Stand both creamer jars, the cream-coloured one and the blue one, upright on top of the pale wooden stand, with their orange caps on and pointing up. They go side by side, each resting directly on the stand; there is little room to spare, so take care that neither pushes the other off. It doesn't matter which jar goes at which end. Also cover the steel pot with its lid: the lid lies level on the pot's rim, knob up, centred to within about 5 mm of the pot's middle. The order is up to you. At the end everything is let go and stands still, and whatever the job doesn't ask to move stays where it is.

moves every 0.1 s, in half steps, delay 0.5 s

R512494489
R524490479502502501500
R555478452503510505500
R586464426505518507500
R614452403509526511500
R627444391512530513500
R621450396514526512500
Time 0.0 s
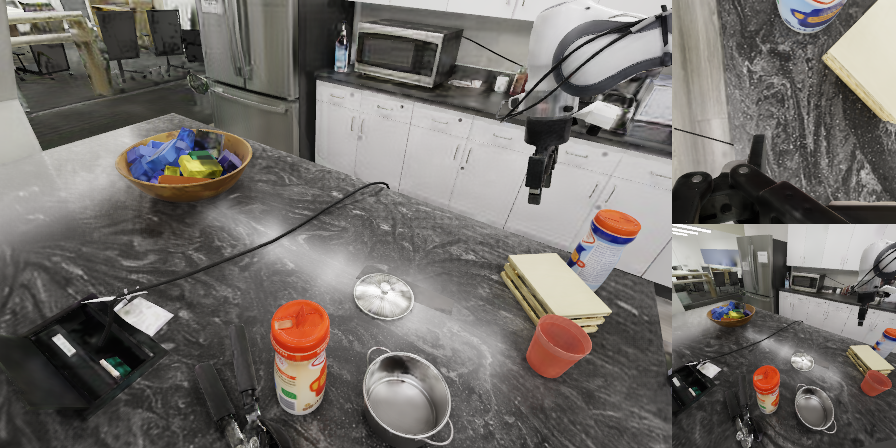C536 R615594408521596484438501422088e671496325

R607460402513520509500
R581474422510512506500
R561486442509506502500
R539496465506504500500
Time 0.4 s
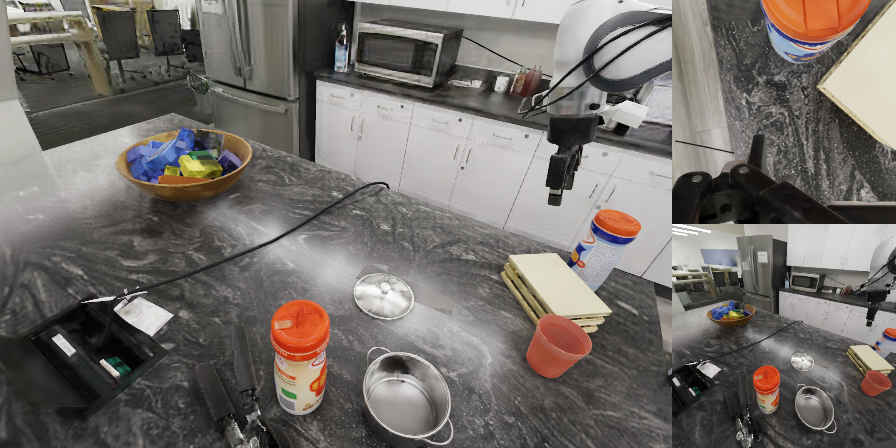C536 R626589400517597482430499428088e680499315

R526502480
R518504489
R515502492
R514502493
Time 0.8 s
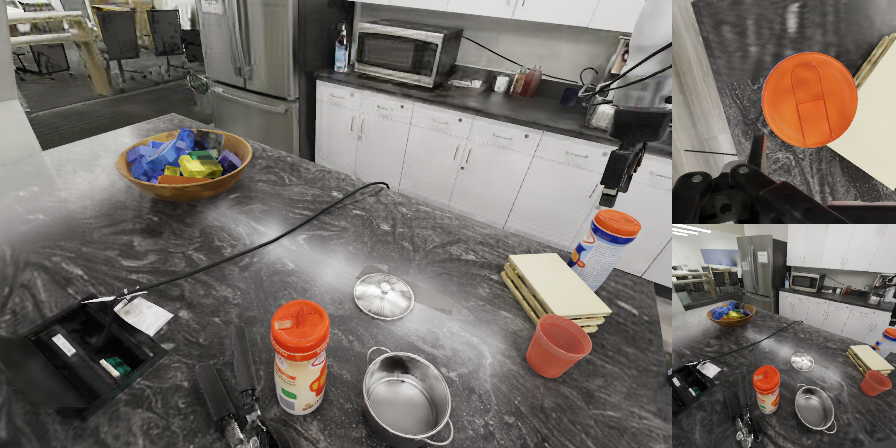C536 R638583388511598485425499434088e693507298

R512500495
R510498495
R505498497
hold
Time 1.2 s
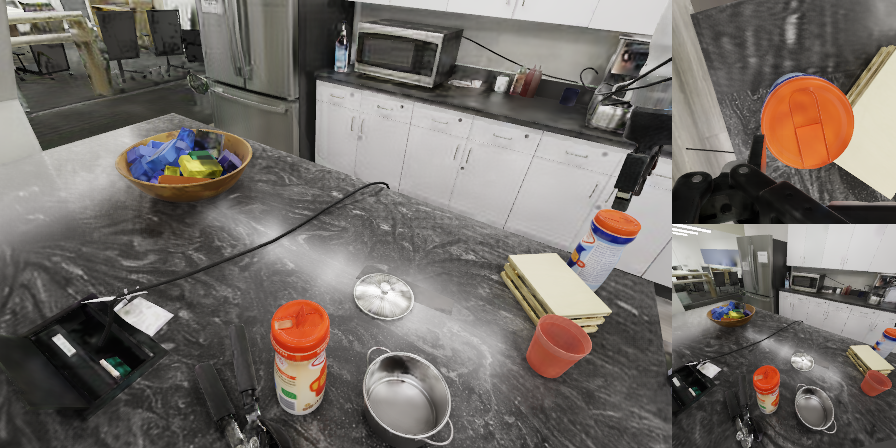C536 R640583386511598486425499434088e696510294

hold
hold
hold
hold
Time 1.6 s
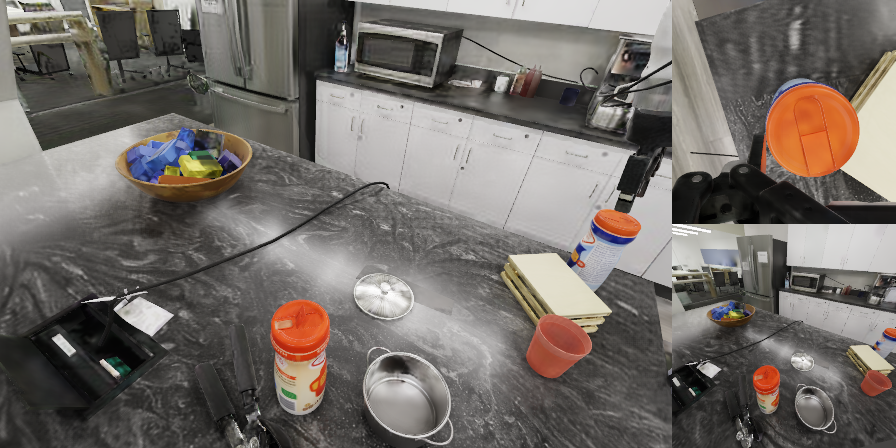C536 R642583386512598486424500435088e697510294

hold
hold
R505516515
R509530529
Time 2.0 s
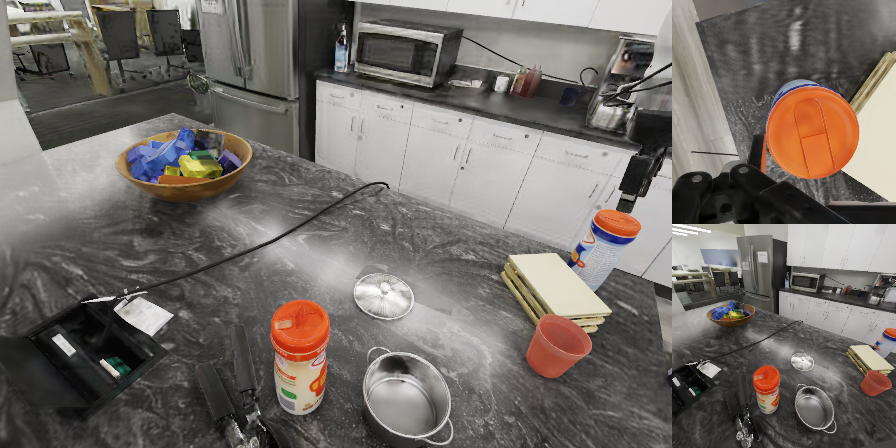C536 R642583386512598487424501435088e697511293

R508558528
R500582527
R496590520
R495586514
R495570512500498506500
R495554512502498507500
R495534512502498507500
R495520512502498507500
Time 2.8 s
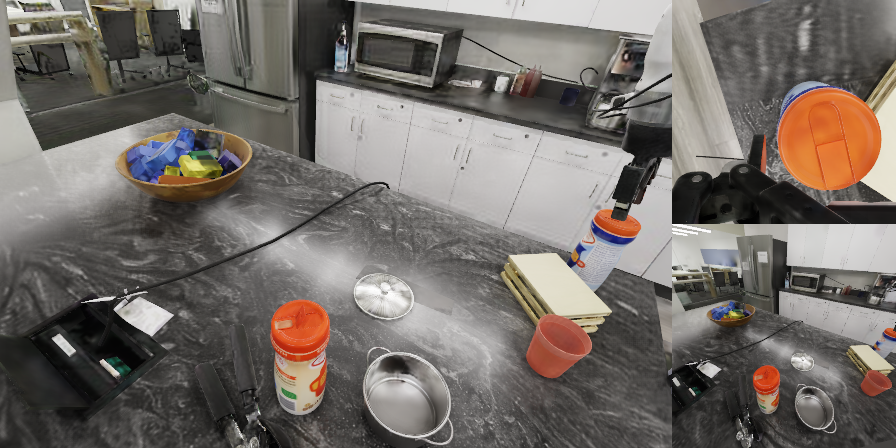C536 R643591387514598486423502436088e695509294

R495510514503498505472
R495508514503498505472
R495508514503498505476
R494508513502498507484
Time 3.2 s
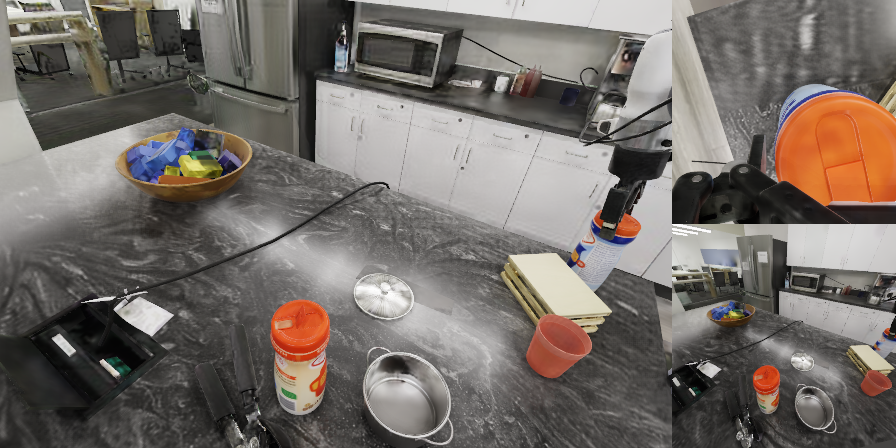C536 R643600387514598486424501435088e694508295

R494494513500498506484
R495480512502498504484
R494444510
R492408509
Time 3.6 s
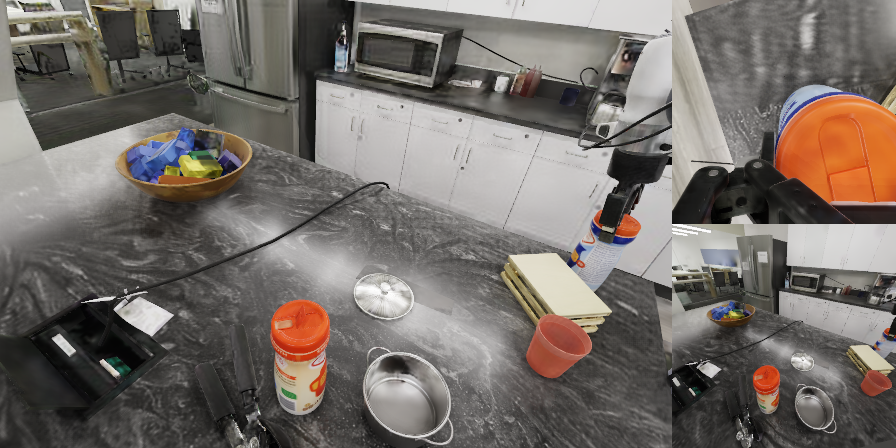C536 R644600387514598486424501435077e695508295

R491362508
R487328499
R475322492
R467328487497496503490
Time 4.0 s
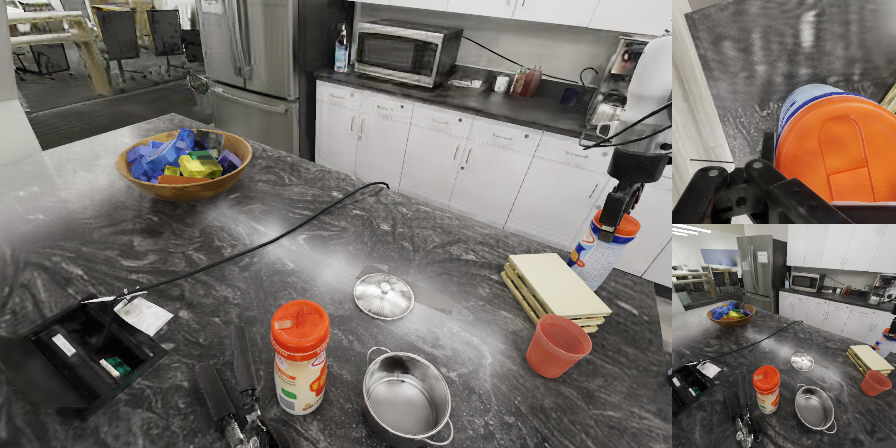C536 R644600388513598486423501436077e695509295

R448366481495496503490
R430398476495496503490
R400454471494496500490
R379496468493498499490
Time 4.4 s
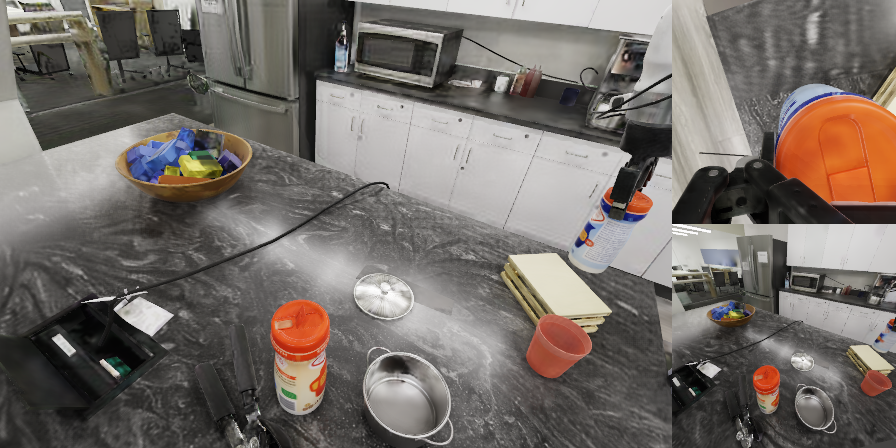C536 R644583390512599488423502436077e695509294

R372534467493500496490
R374556474
R397566481
R421568484
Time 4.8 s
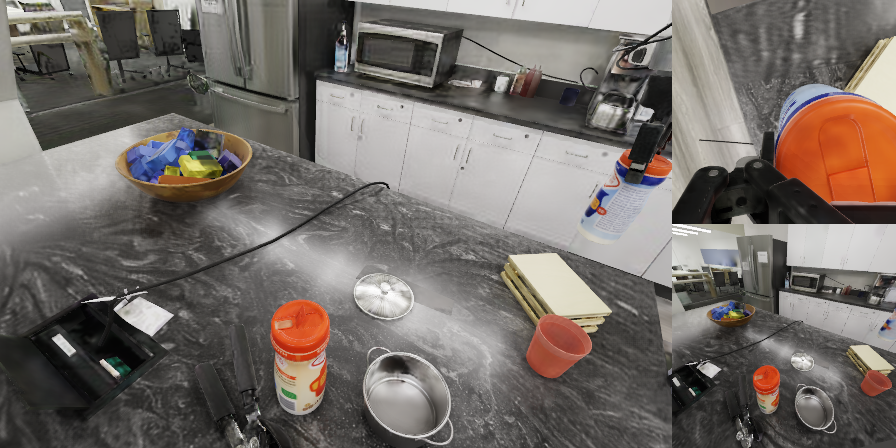C536 R638568388510599490424501435077e694508296

R447552488
R464536490
R472514489
R475498489500500506490
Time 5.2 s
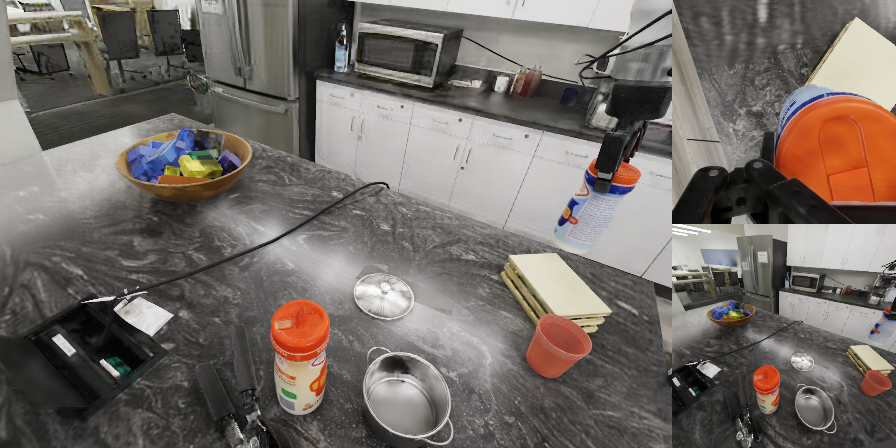C536 R622576385513598488424502434077e690505300

R477490490500500506490
R477488490500500506490
R478488489
R478488489
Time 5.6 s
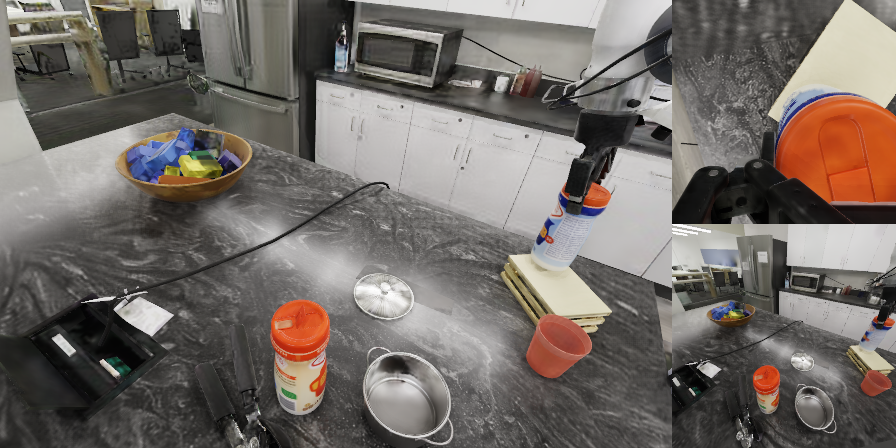C536 R618585384514598487424502435077e687503304

R481488489
R487488494
R493488496
R497492500
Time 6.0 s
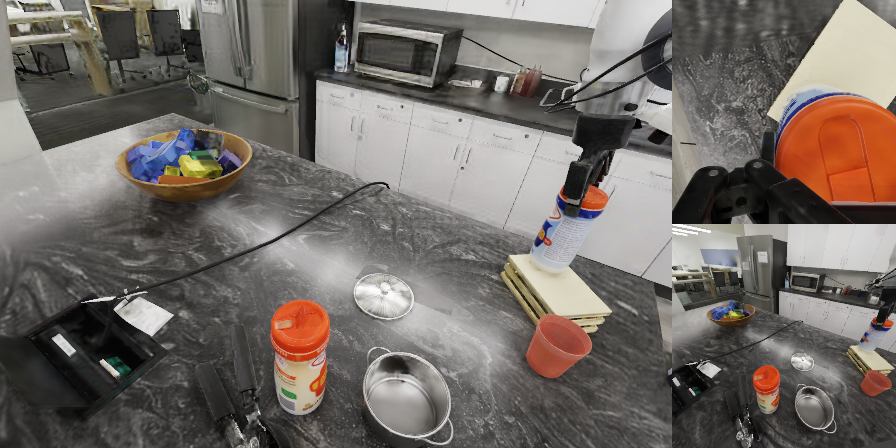C536 R618585384513598487424502434077e687503304

R500494500
hold
hold
hold
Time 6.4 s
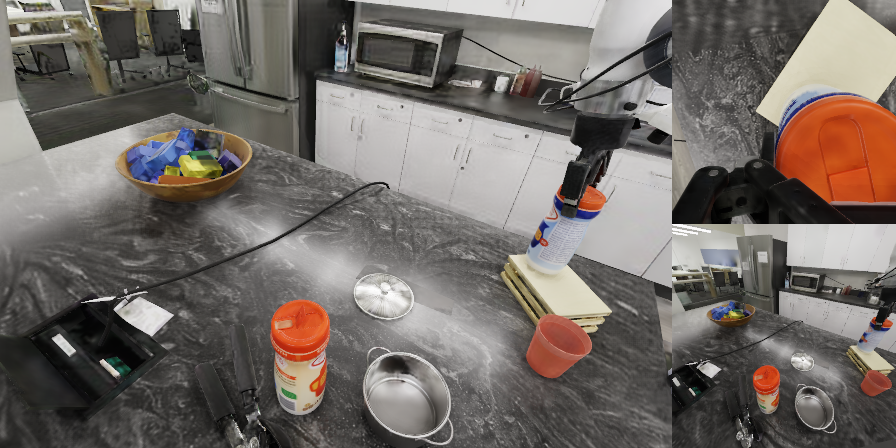C536 R615584383512599487425500434077e688503304

hold
hold
hold
hold
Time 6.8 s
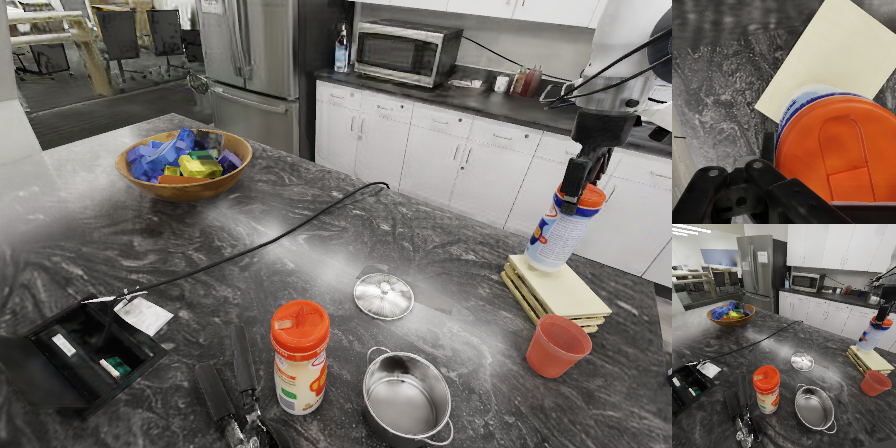C536 R615583383511599488424500434077e688503303

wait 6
R502506501
R503512500
R502516501
R502518501
R503518500
R504518498
R504516498
R503514500
R502512501500502503514
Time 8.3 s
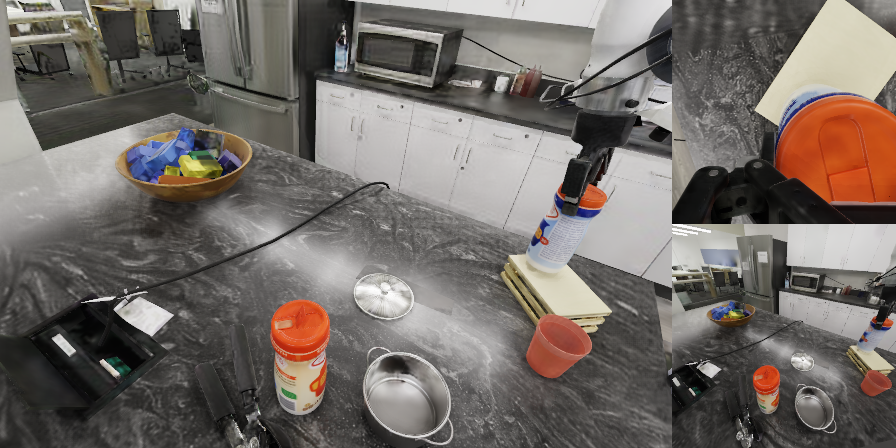C536 R615584383512598487424500434077e688503304

R502512501500502503512
R502512501500502503512
R502510501
R502510501
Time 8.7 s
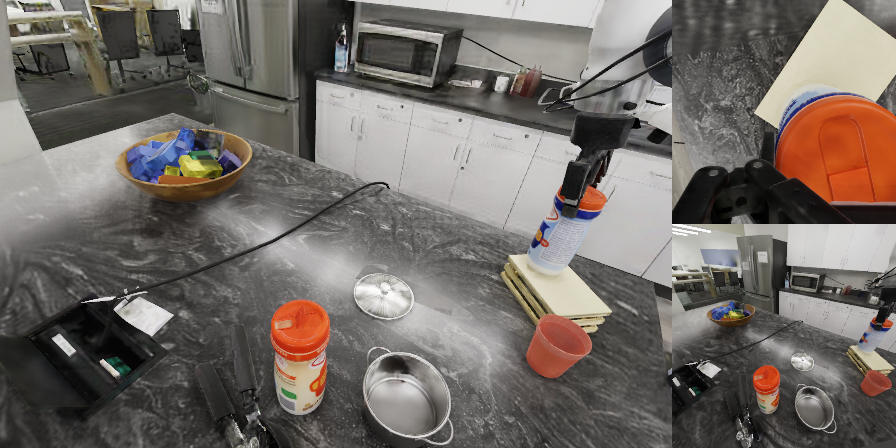C536 R615584382512598486424500434077e688503304

R502510501
R502508501
R501504498
hold
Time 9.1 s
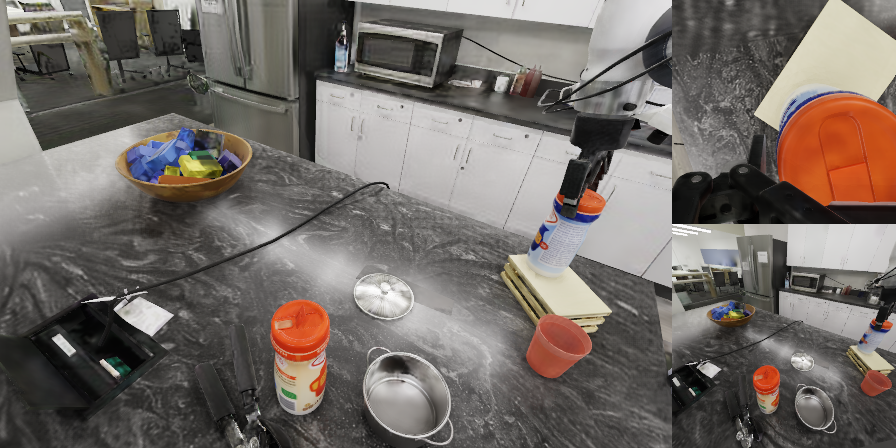C536 R615585382512598486424500435088e688503304

hold
hold
hold
hold
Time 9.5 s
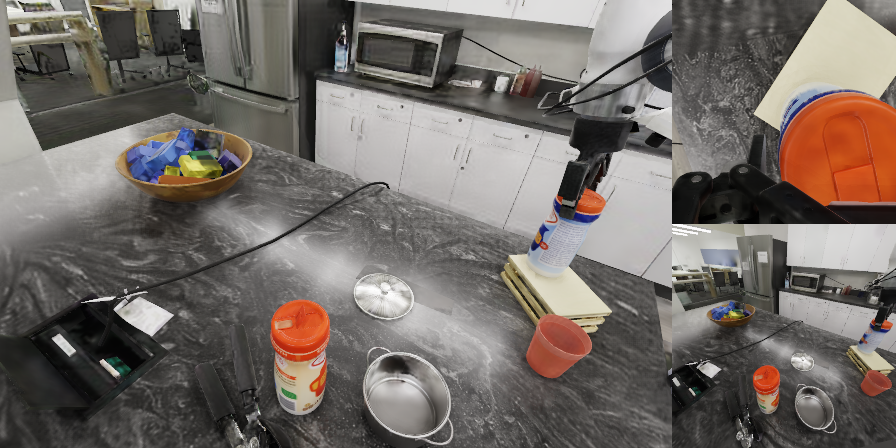C536 R616586383511598486424500435088e688503304

hold
hold
R499484502
R497470500
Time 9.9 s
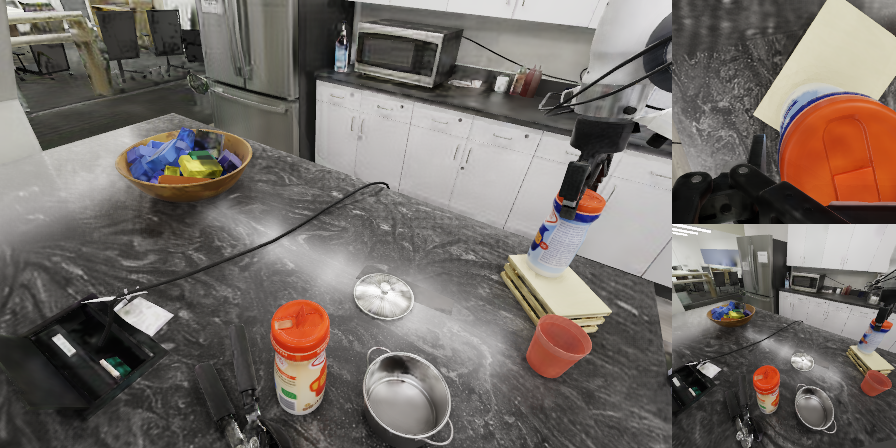C536 R616586383511598486424499435088e688503303

R484434500500496500500
R474402496
R441396488501490498500
R412404482501484498500
R374446477503478497495
R347484475501476496495
R328522477501472496481
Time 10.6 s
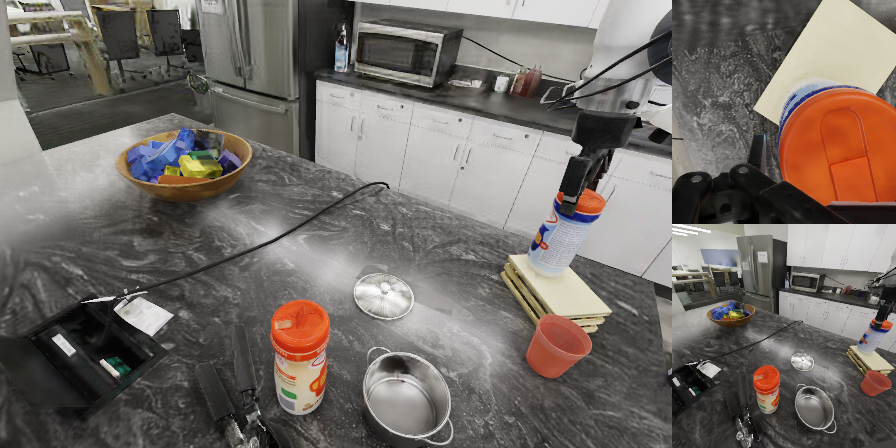C536 R614581383509599487424499435088e688503303

R315548484501470498484
R313564486503468500471
R315572487503468500480
R316578485502466501477
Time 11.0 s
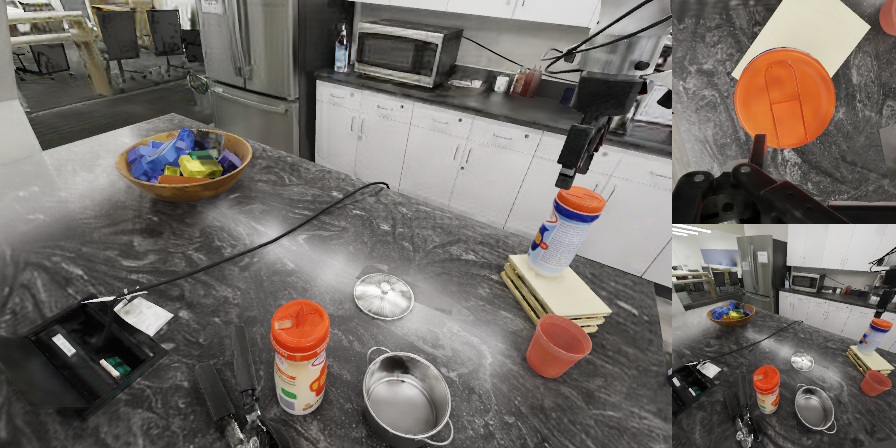C536 R600570380506599492430499429083e685501307

R317582484502466504484
R325592485502466504493
R330602484502466504500
R353610489502470501500
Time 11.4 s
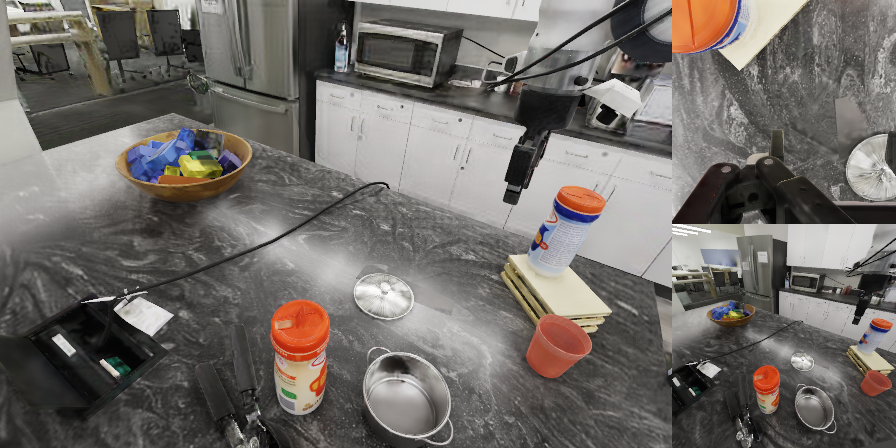C536 R575578377505600496442500419061e673497316

R372616492502472501500
R406612498501478498500
R431604500503482497500
R455580503503486497500
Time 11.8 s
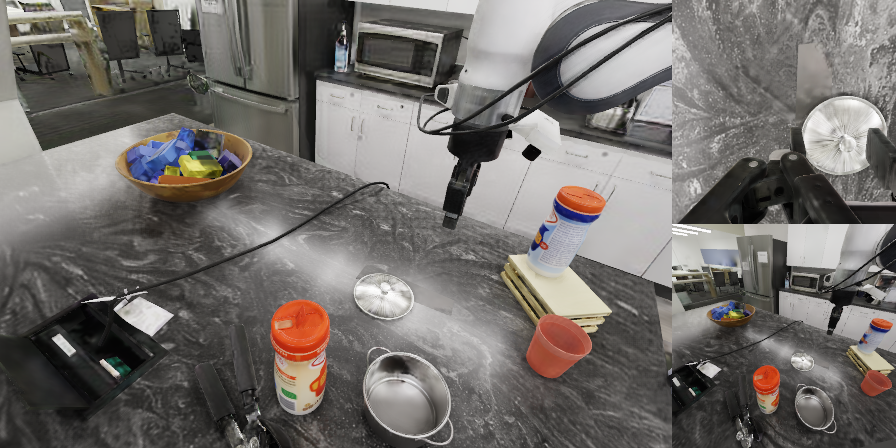C536 R551590374501600499454499411044e658496326

R469558502503490497500
R479534500503490497500
R483518498503492497500
R486508498503492497500
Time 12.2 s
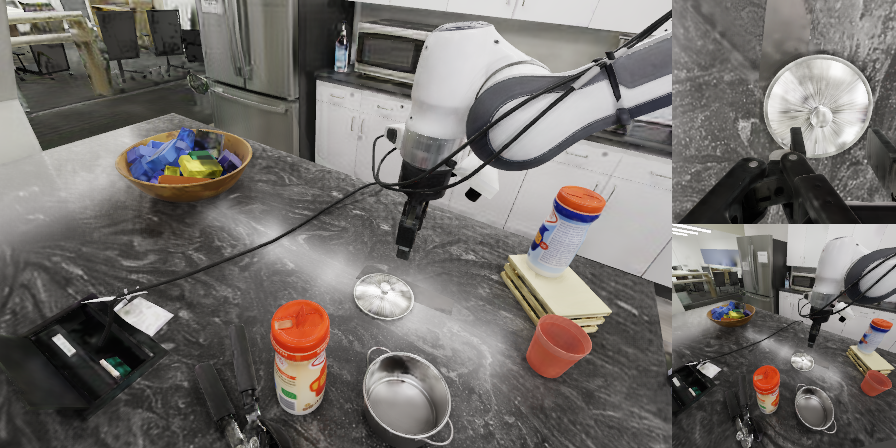C536 R537606372499600499462498407044e644498333

R487506497503492497500
R487508497503492497500
R490508496503492497500
R490508496503494497500
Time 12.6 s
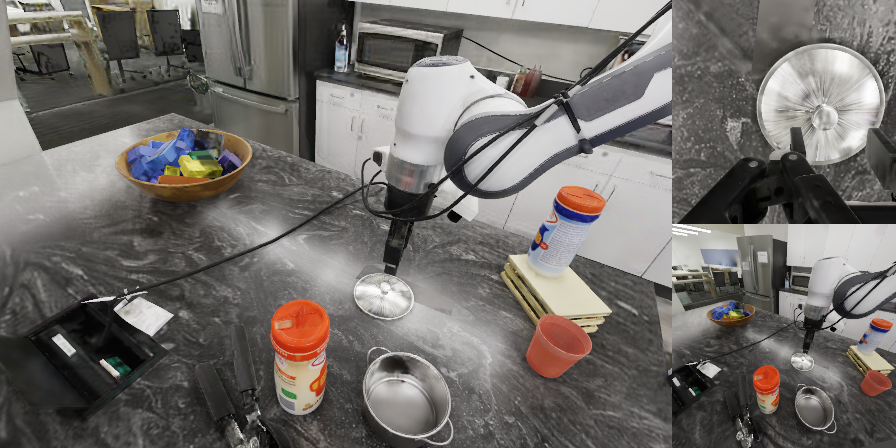C536 R535613373499600498464498407044e639500336

R491508498
R494504500
hold
hold
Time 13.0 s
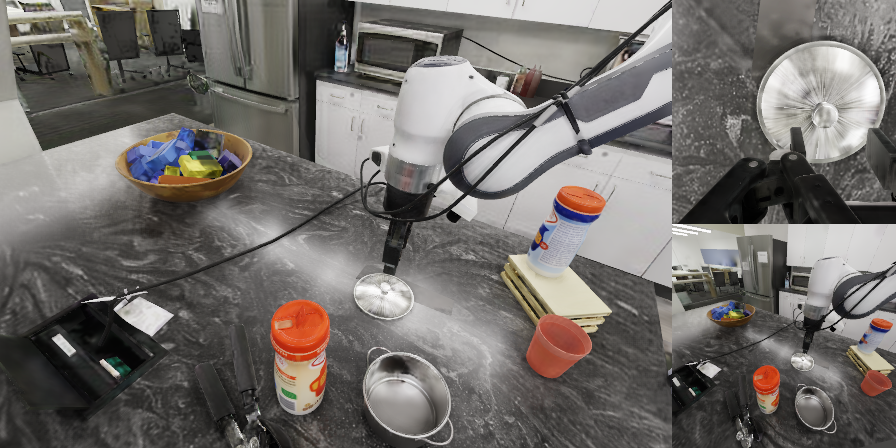C536 R534613373499600499465499406044e639500336

R504498501
R506498500
R506498500
R506498500
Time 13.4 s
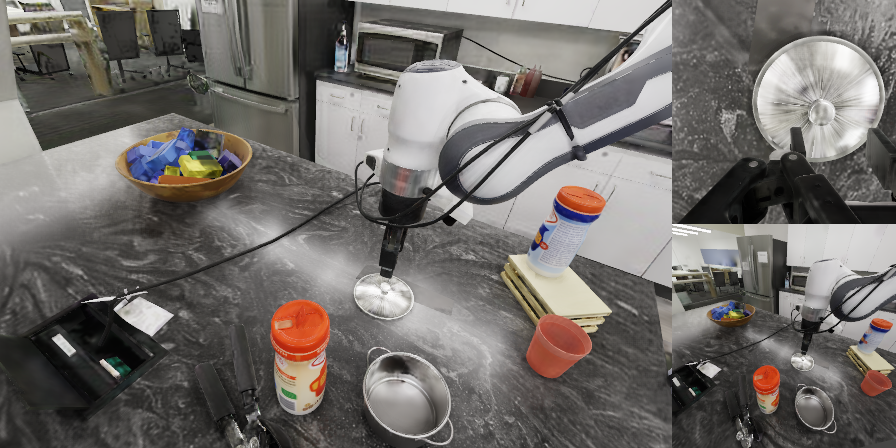C536 R533614372500600500467500406044e637500336

R506498500
R506498500
R506498500
R504512501
R503526503
R503550503
R500574503
R496580505
R493580505
R493566505
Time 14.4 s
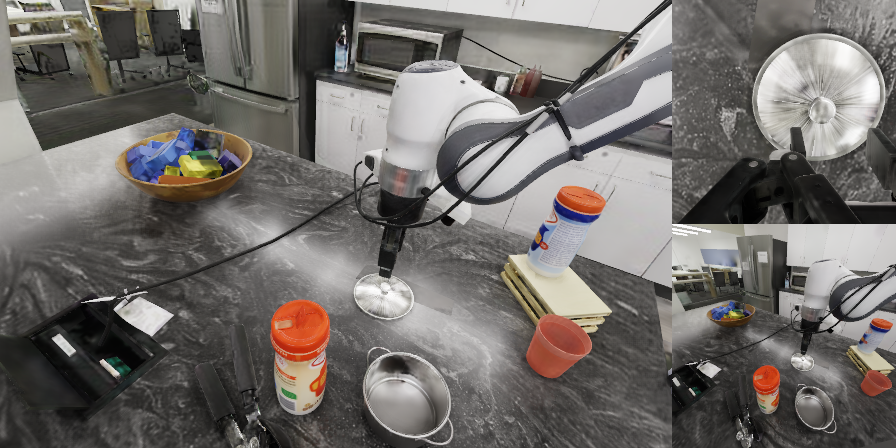C536 R533614372500600500467500406044e636501337

R495552506
R495532506
R495518506
R495510506502502504463
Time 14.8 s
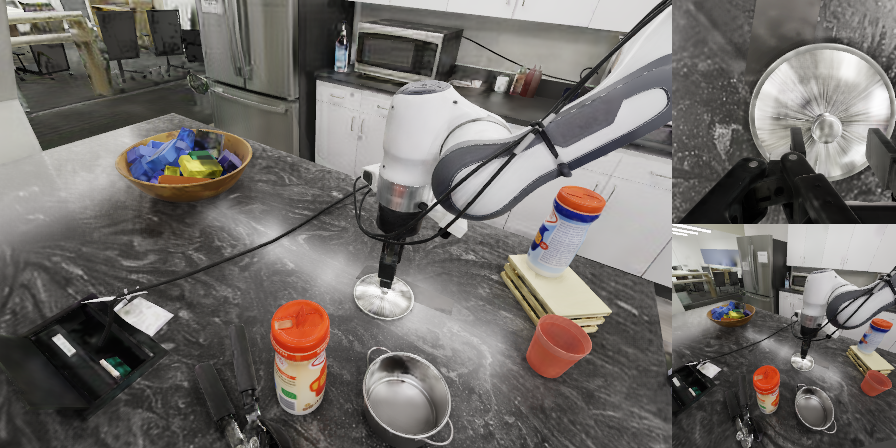C536 R534623372502600499468500405044e633502339

R495508506502502504463
R497508503500502503467
R499508502502502501476
R500506500500502500485
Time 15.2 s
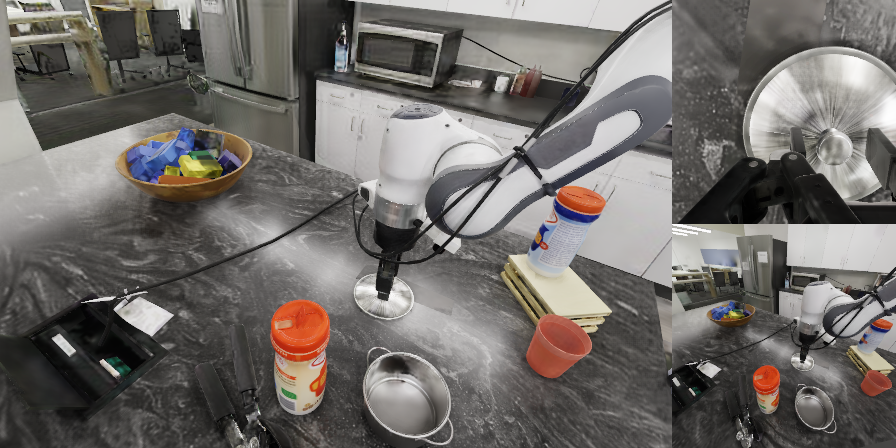C536 R534629372502600499468500405044e631503340

R500506500500500500485
R500490497500500500485
R501476496
R501442477
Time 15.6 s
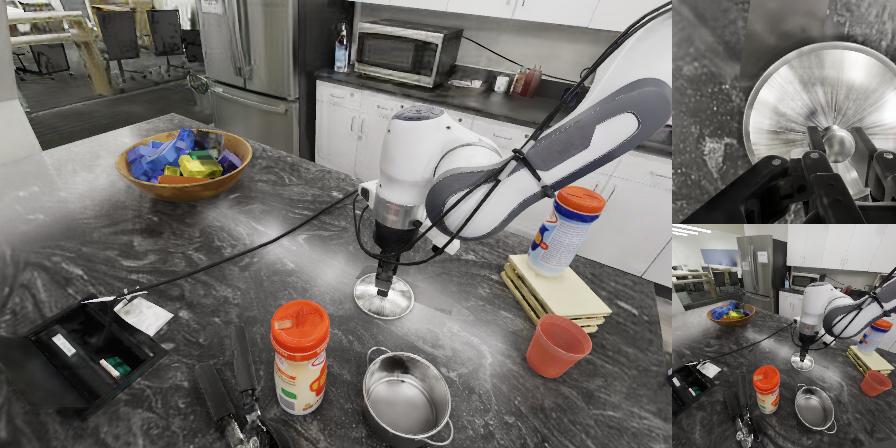C536 R533629373501600499467500406023e631504341

R502408462
R503378420
R508358385
R511370348
R514390326
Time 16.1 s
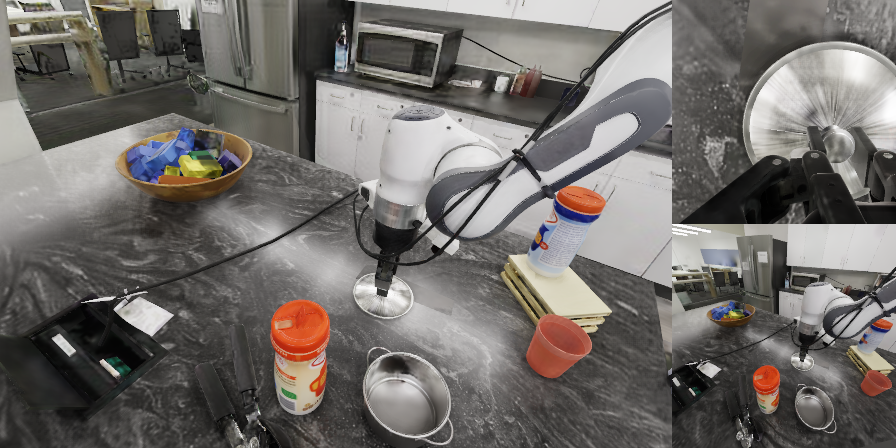C536 R533629373500600500467500406023e632503339

R517426329
R522454338495500496490
R525476365495502496490
R527486388495502496490
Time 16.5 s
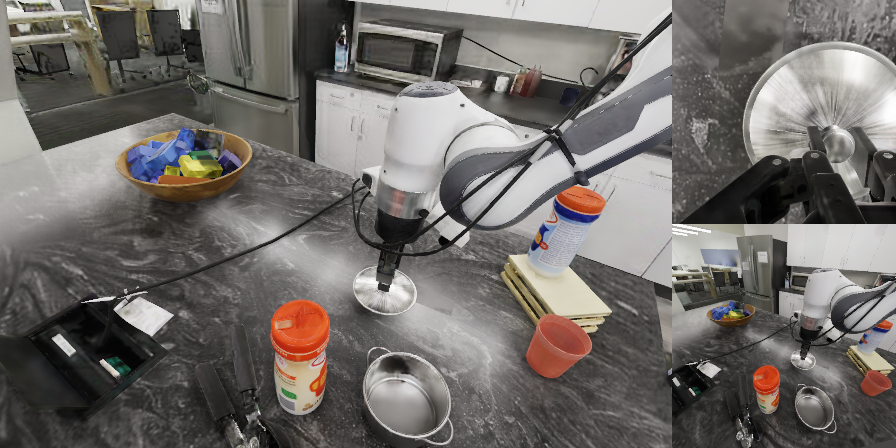C536 R531614362499600502467501406023e637500334

R523488419495502496490
R520486441495502496490
R517482462
R514480475
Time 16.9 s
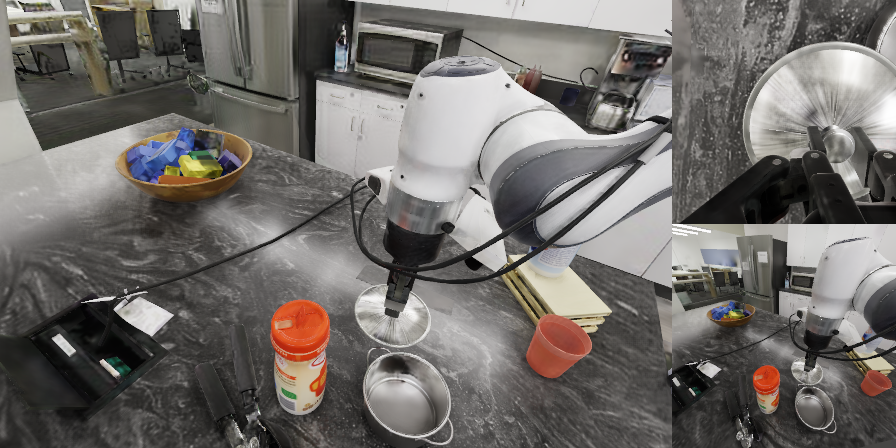C536 R530607338498600502467501406023e643498328

R513480482
R514480483
R514480483
R514480483
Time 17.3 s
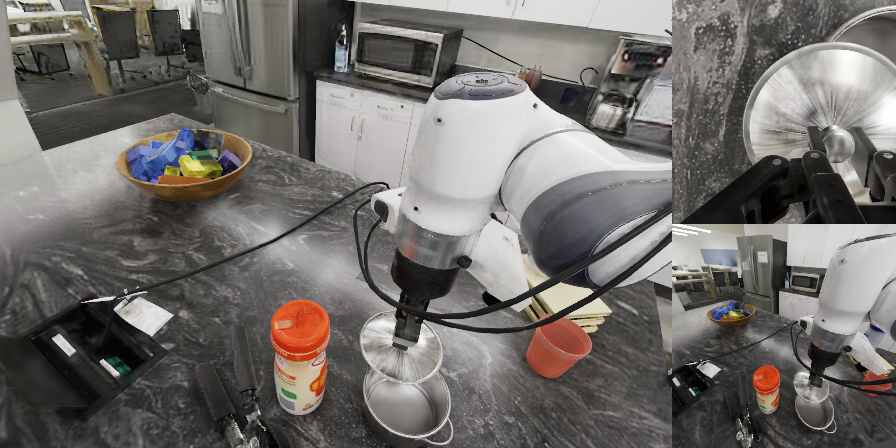C536 R532608328499600502467501406023e644498326

R515480486
R512484492
R508490497
R504498501
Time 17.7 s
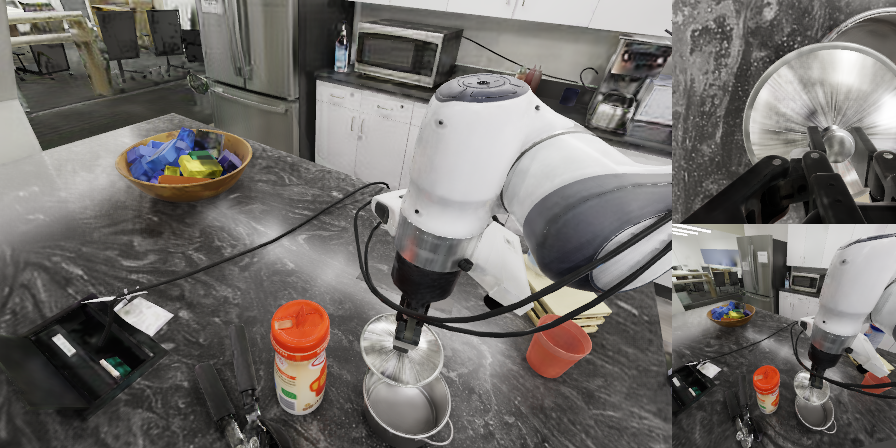C536 R532608328499600501466501406023e644498326

R500504503
R499506504
R497504503
R496504502
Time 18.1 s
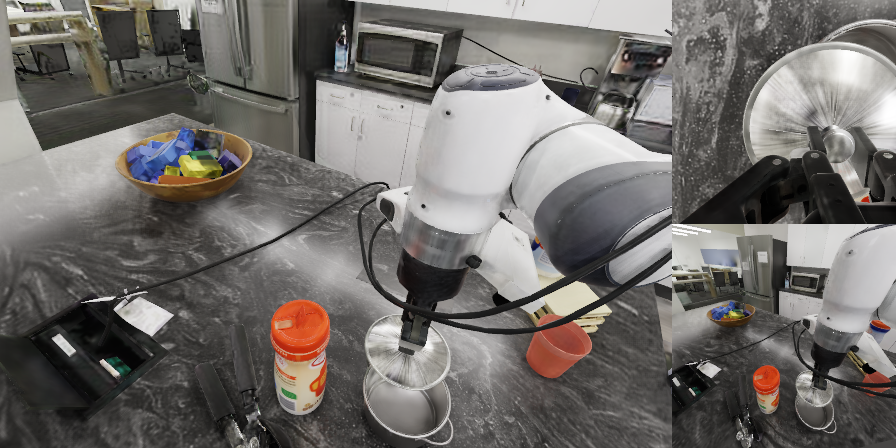C536 R533605326500600500466500406023e646497325

R494502500
R496502499
R496502499
R496502499
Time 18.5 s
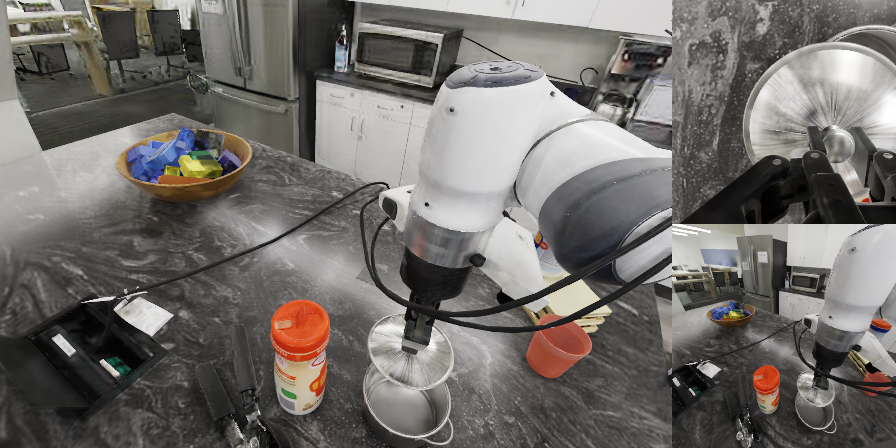C536 R534605326500600500466500406023e646497325

R496502499
R493506483
R492510467
R489530445
R486546434502500501490
R485552447
R486554464
R489538488
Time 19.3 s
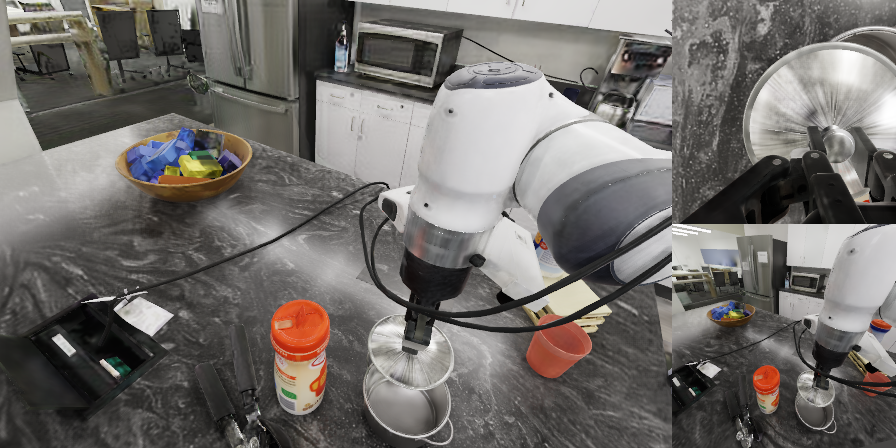C536 R534606325501600500467500406023e646497325

R489522501505504504490
R490508505505504504490
R490502505506504505490
R490500505506504505490
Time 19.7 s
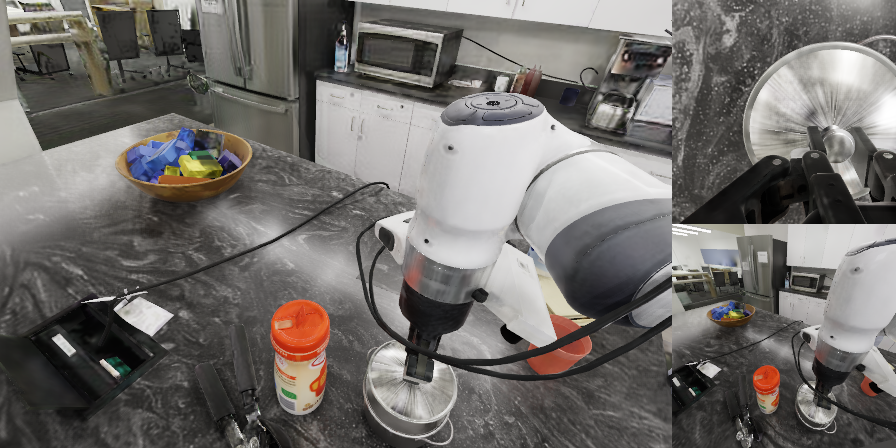C536 R534612316502600498469499405023e643498325

R490500505506504505490
R495502503505502504490
hold
hold
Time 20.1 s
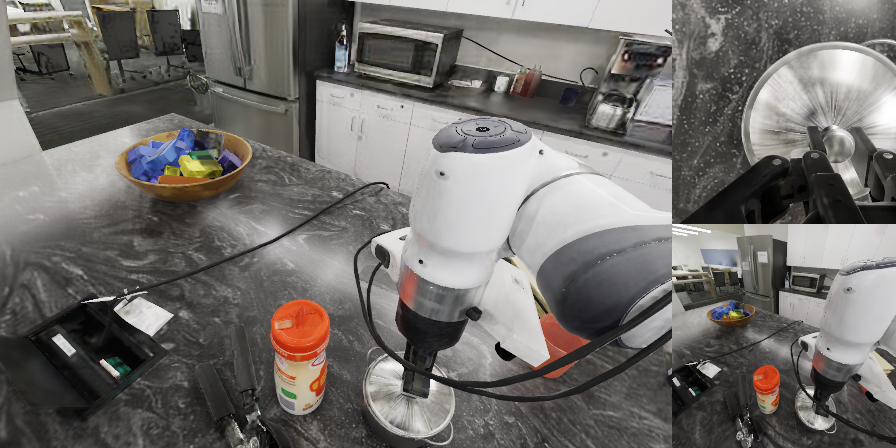C536 R533614316503600498468499405023e641499325

hold
hold
hold
hold
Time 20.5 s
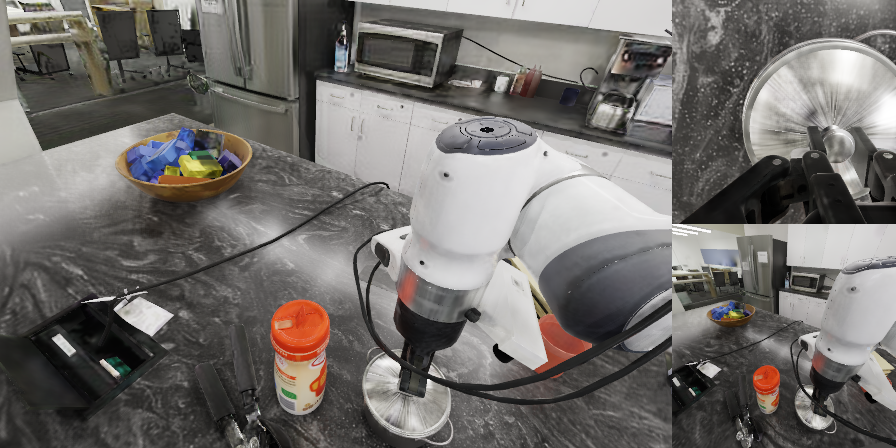C536 R532614316501600500467500406023e641499325

hold
hold
R500500500
R498504499
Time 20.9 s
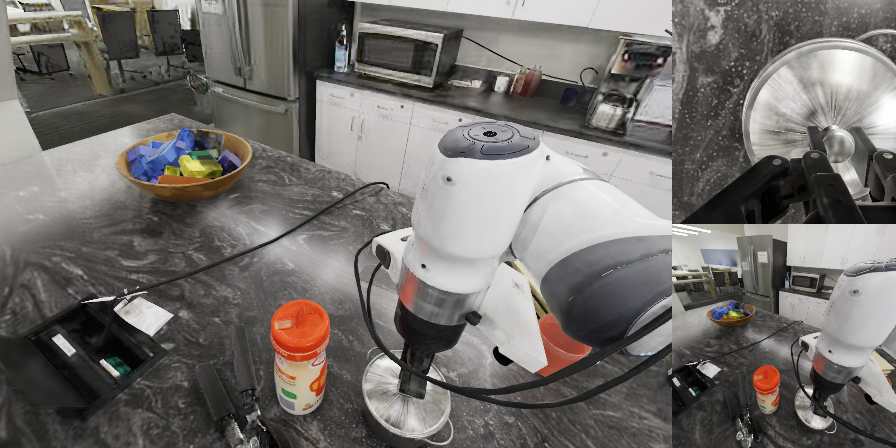C536 R532615316500600500467500406023e641499325

R498506499
R498510499
R498512499
R498512499
R497510500
R497508500
R500504500500500500522
R503502500500500500522
R503502500500500500521
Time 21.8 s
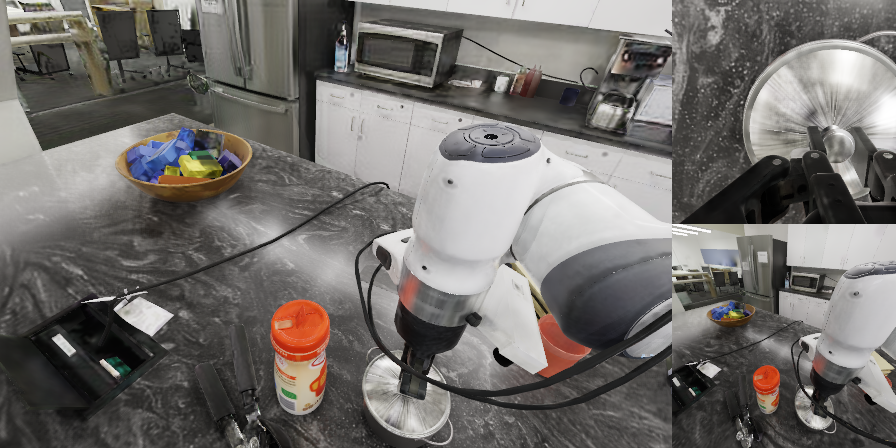C536 R532615316500600500467500406023e641499325

R503502500498500499513
hold
hold
hold
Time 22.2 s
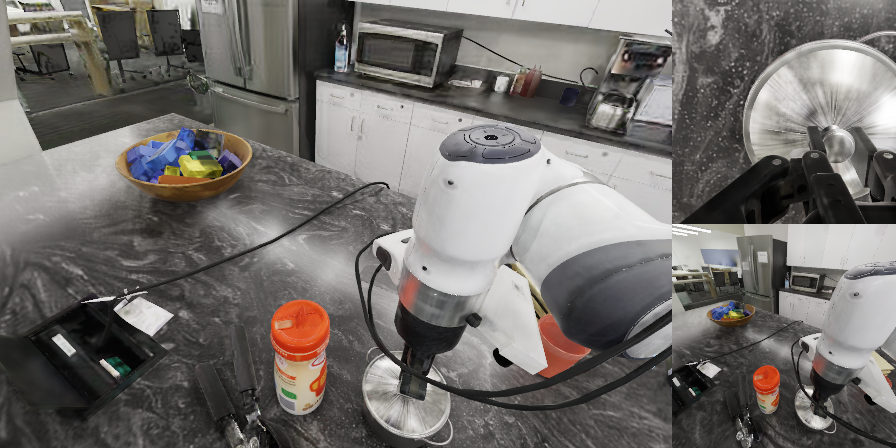C536 R532615316500600500467500406031e641499325

hold
R498488499
R496474499
R482446503
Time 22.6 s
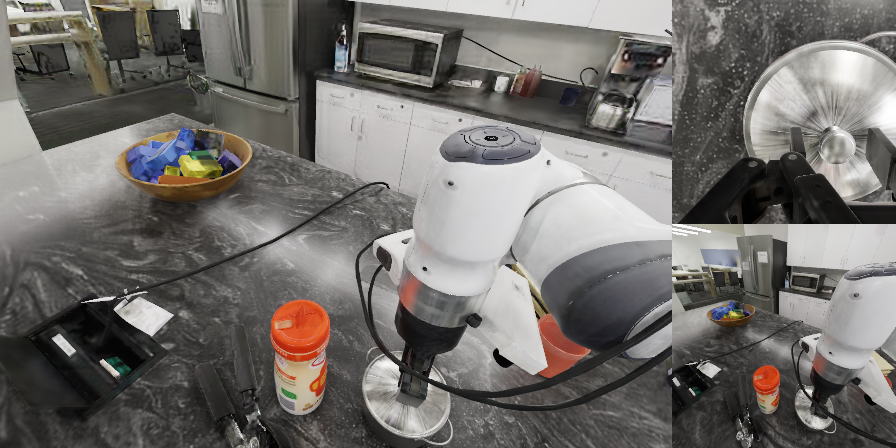C536 R532616316500600500467500406044e641499325

R468418504
R441392510498500499520
R417380513500500497520
R394384518498498496540
R375396521500498494531
R370422521498498493523
R370442521497498492514
R386460518498500490505
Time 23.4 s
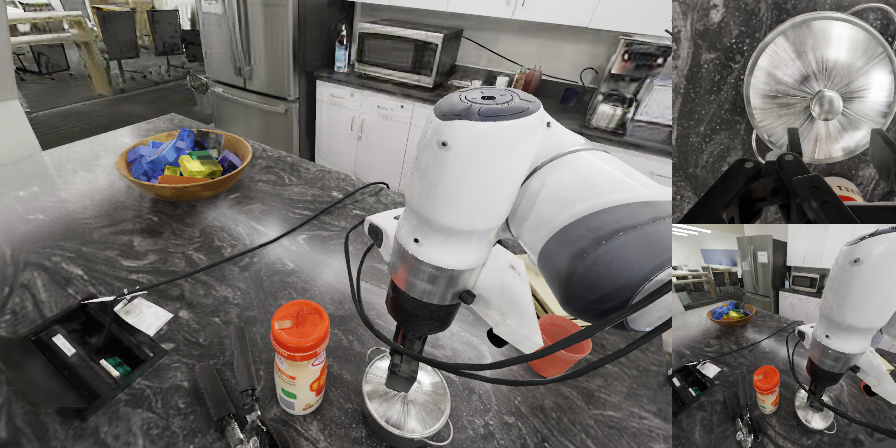C536 R526603317498600500466500406057e639499326

R400468514498500490500
R423478509499500492500
R441482507500500494500
R464488505
